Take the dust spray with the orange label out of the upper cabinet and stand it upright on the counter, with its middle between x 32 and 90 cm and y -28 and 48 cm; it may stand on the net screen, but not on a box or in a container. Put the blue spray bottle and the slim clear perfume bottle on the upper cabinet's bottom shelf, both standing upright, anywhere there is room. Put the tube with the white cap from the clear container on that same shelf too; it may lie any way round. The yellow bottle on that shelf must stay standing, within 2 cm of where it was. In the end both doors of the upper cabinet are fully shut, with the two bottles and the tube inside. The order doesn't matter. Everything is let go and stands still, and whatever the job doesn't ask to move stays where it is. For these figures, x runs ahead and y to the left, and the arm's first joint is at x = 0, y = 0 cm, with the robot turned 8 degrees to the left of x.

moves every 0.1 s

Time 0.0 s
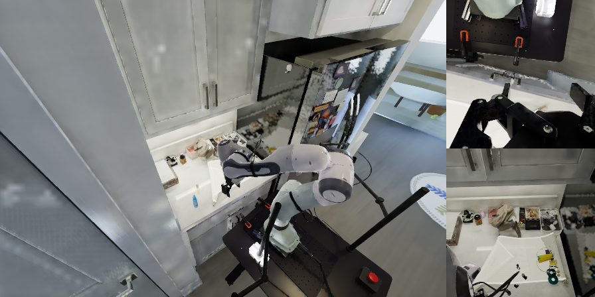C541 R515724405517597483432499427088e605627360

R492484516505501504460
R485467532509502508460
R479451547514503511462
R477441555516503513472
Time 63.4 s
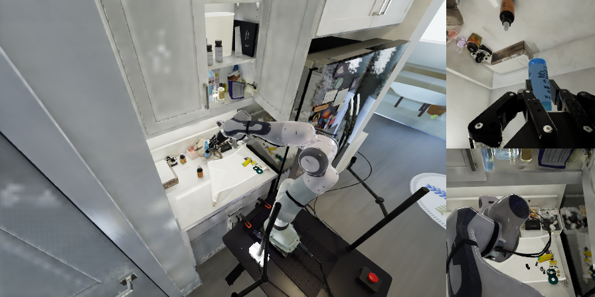C541 R473689466433574497505500400030e597622382

R529443550500519499490
R529442548500520499490
R529442548500520499490
R530441546500521499490
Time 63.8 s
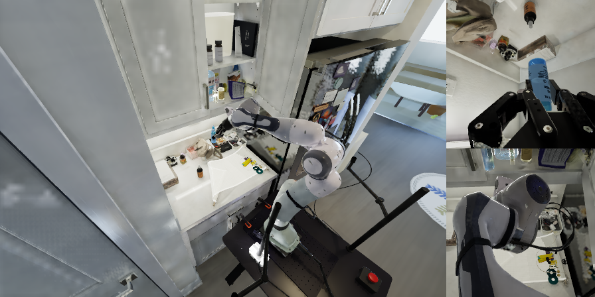C541 R484672481433574511483500401030e600623379

R530441546500522499490
R531440544499523499490
R531440543499524499490
R531441540499526498490
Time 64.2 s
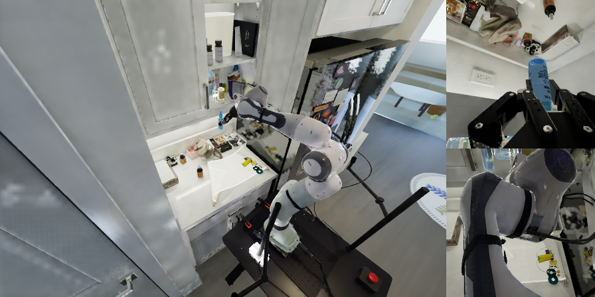C541 R496655493438573527460499408030e600623375

R530441538499527498490
R528444533499527498490
R526446530499527499490
R525449529499528499490
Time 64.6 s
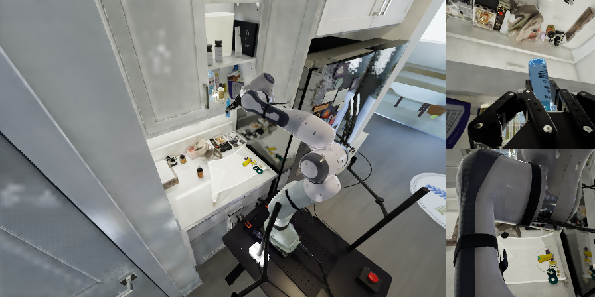C541 R507638502448574543436499423030e598623373

R525451529499528499490
R518455538499527498490
R510459549499526498490
R494475556499519498490
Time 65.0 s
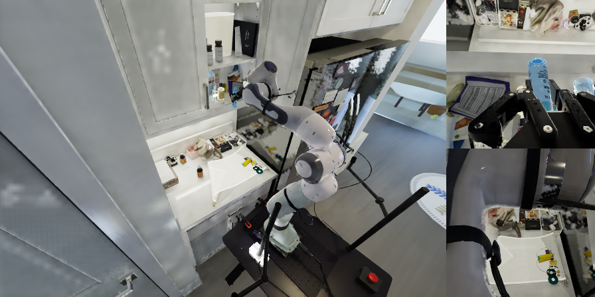C541 R516625508460573555419499442030e594622373

R479490561499512499490
R472502558499506499490
R470507554499503498490
R471506548
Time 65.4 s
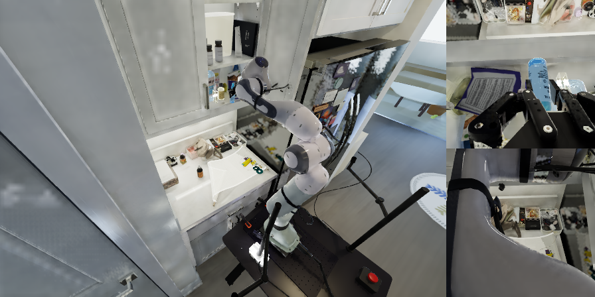C541 R513624522466574558413499451030e585621384

R473503541
R476502535
R479501530
R483500524
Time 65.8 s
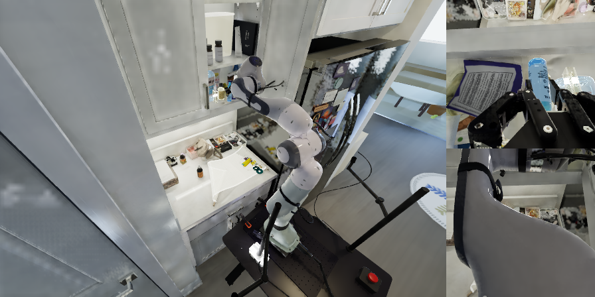C541 R509626529468575558413500451030e581622391

R485502519
R487505515
R488508513
R488509513
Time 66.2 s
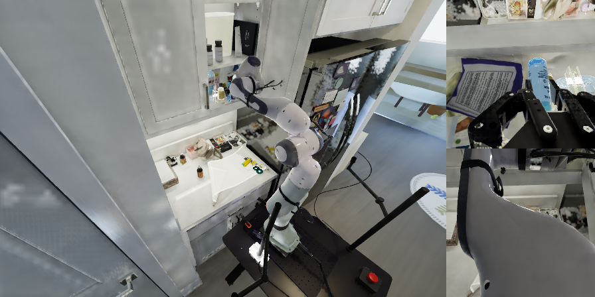C541 R508627531468575558413500452030e579622393

R488510513
R488511513
R488509511
R489507510
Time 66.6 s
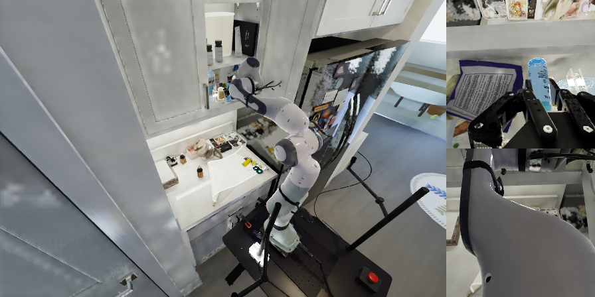C541 R507629532468575558413500452030e579622394

R490505509
R490504509
R490504509
R490504508
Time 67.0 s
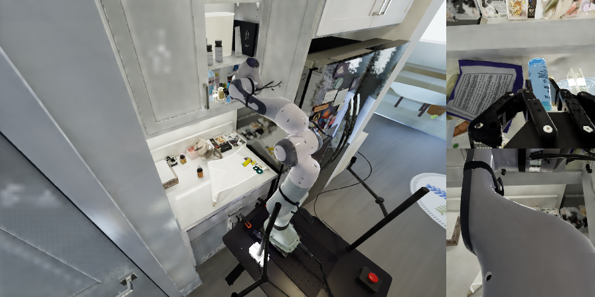C541 R507629533468575558413500452030e579622394

R491504507
R493503505
R496502502
R498502501
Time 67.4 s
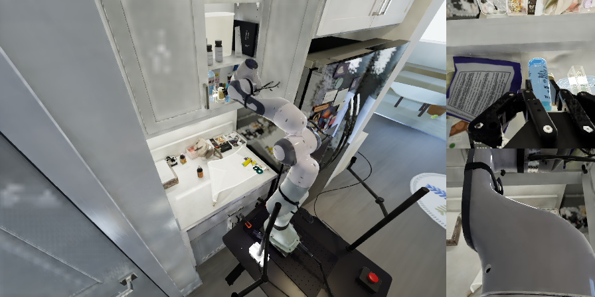C541 R505629534468574559413501451030e578623395

R498502500
R498502500
R498502500
R498502500
R498502500
R498502500
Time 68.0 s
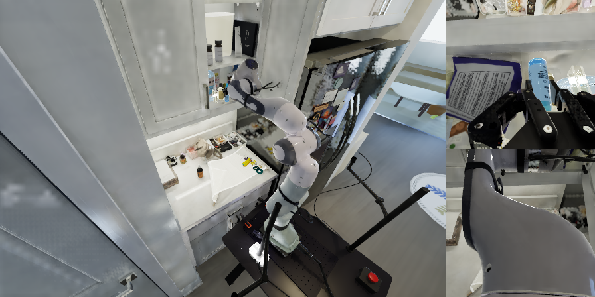C541 R505629535467574559413500451030e578623395

R498502500
R499502500
R500502499
R500502499
R501502499
R501502499
